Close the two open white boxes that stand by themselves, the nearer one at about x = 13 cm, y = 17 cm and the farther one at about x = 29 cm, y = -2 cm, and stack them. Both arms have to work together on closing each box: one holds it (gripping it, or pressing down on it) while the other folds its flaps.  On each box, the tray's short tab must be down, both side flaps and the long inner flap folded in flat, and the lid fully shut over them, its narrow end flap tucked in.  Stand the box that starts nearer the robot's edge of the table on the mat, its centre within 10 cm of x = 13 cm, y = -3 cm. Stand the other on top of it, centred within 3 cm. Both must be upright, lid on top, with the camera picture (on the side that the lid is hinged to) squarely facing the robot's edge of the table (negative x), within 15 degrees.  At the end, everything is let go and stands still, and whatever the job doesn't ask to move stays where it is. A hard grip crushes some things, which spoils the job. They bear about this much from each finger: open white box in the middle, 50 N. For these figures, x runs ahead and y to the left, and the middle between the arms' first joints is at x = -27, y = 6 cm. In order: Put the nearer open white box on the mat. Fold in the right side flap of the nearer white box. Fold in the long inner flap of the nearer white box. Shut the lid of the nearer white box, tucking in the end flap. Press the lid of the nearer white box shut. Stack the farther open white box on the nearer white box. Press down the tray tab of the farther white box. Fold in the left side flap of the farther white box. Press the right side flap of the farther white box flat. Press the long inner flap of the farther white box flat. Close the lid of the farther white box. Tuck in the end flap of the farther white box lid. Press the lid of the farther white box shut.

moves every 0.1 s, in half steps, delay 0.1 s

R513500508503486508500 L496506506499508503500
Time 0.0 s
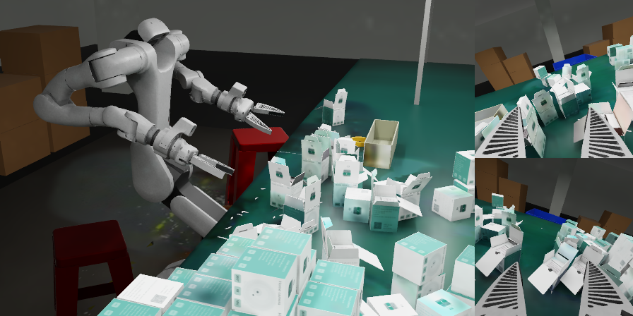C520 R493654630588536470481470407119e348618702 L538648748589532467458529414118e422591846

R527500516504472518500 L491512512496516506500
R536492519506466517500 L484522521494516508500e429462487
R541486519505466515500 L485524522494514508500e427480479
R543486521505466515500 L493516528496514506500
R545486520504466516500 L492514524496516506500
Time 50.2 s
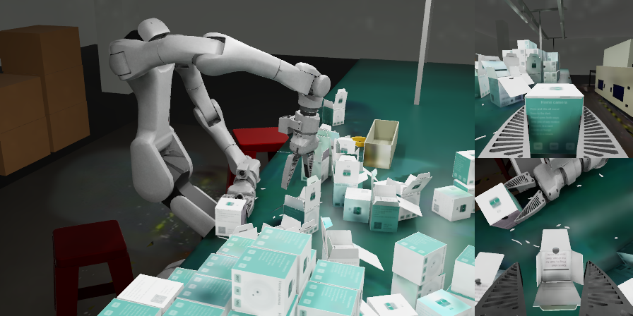C520 R548674662490599509566500575119e480572631 L495702662478507403402499522097e477645800

hold
hold
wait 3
R512520509
R525540517
R515558514
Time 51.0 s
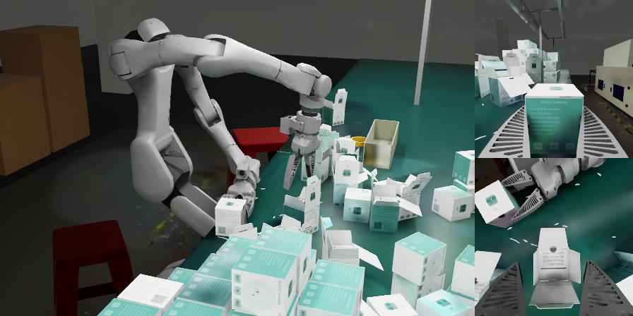C520 R551676663491599509566499575119e481574633 L495702662478507403402499522097e477645800

R504568505
R497554497
R496538499
R497518499
R497508499
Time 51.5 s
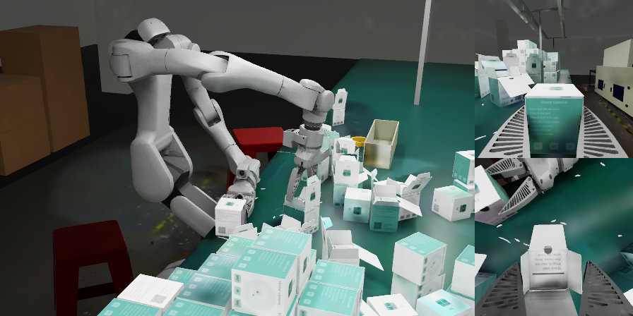C520 R552687664490599510566499575119e483586638 L495702662478507403402499522097e477645800

R493496492498500501495
R488490485498500501495
R493492479498502501491
R498498482497502499491e500476494
R498522488497502499509e501496504
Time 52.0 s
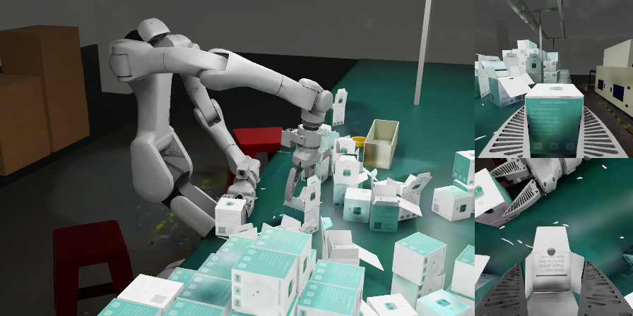C520 R550686663489599510566500575109e482584636 L495702662478507403402499522097e477645800

R504530501500500500514
R501536497498500501509
R493530498e502516512
R495524498
R499520503
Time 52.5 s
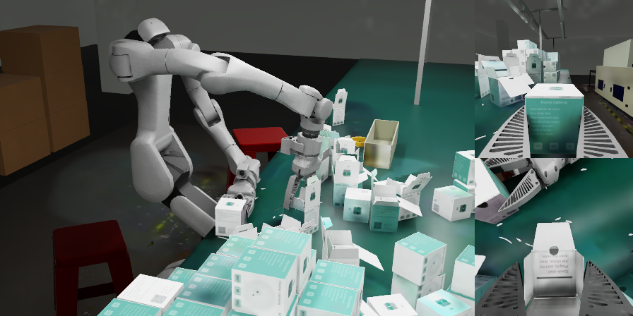C520 R550692662490599509567500575118e482587637 L495702662478507403402499522097e477645800

R498522501
R497520499
R495518498
R495514498
R494512496
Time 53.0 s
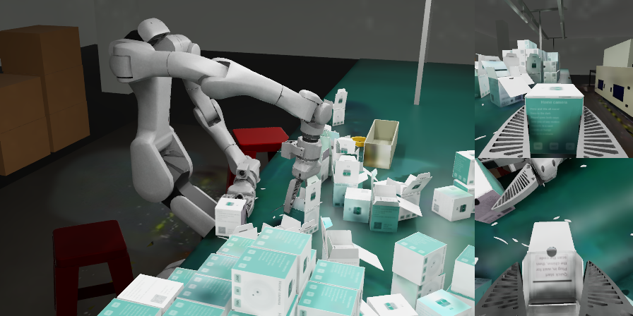C520 R551696663490599510567499574118e482590639 L495702662478507403402499522097e477645800

R494514496
R497514497
R497510497498500501495
R495506498498498501495
R498502494498500501491
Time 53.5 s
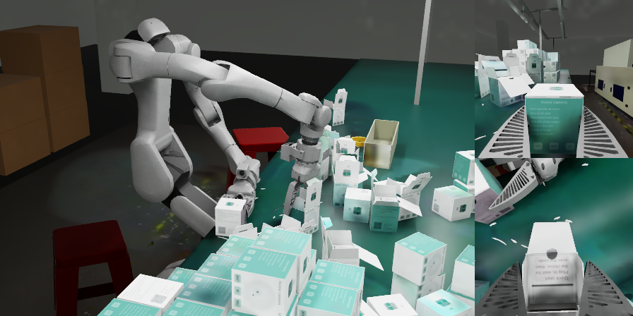C520 R550698663490599510566500575115e482592640 L495702662478507403402499522097e477645800

R501500491498500501491
R499502492498500501491
R496504501500500500491e500496500
R500502500500500500491
R504496494500502500491
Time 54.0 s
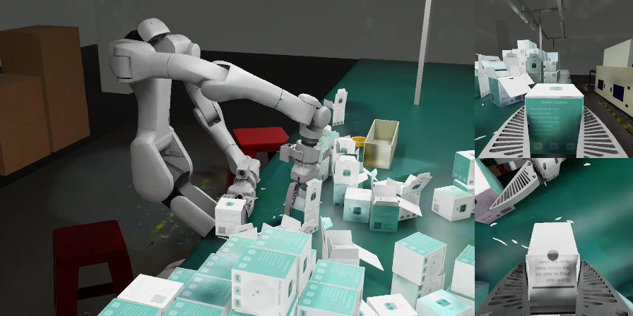C520 R550698663490599509566500575098e482592640 L495702662478507403402499522097e477645800

R497502499500500500491e501496504
R497502503502500499491e502490499
R503498501500500500491
R503498501500500500506e503502508
R500500506e502498506
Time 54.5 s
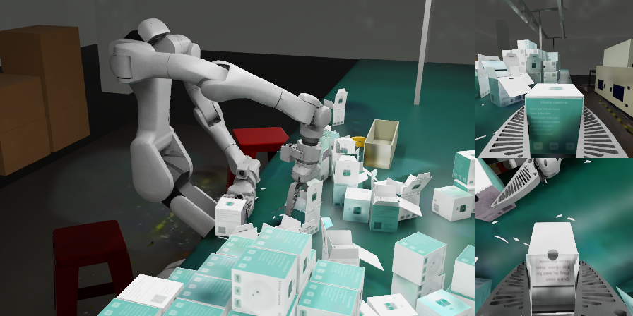C520 R550698662490599509567500575094e482592640 L495702662478507403402499522097e477645800

hold
hold
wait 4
R499462498500504500500
R499426498500506500500
R504416494499522498500
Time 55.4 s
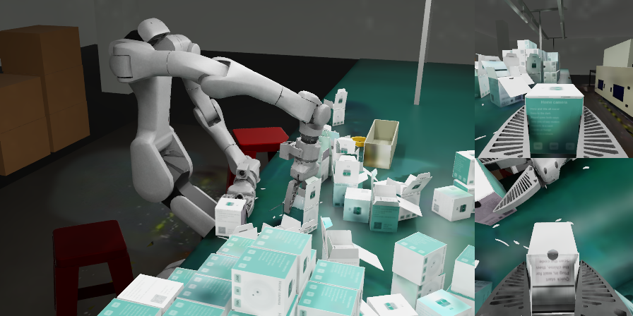C520 R549695663489599509567500574094e482587638 L495702662478507403402499522097e477645800

R500426494499536498500
R498438494499542498500
R498444494497542499500
R495452493498542501500
R495456491500542500500
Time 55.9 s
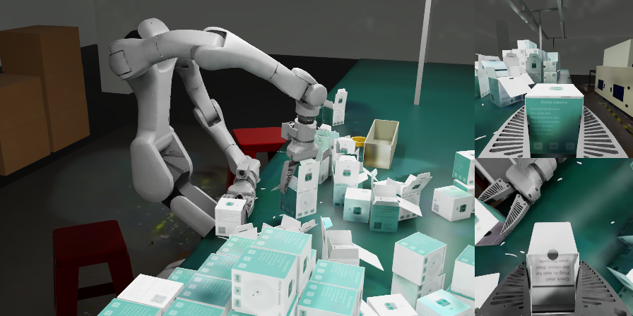C520 R548679664492599512586500551094e479565629 L495702662478507403402499522097e477645800

R490462491499542498500
R487466492497542499500
R482470492498542501500
R480474490498542501500
R477480489498540501500
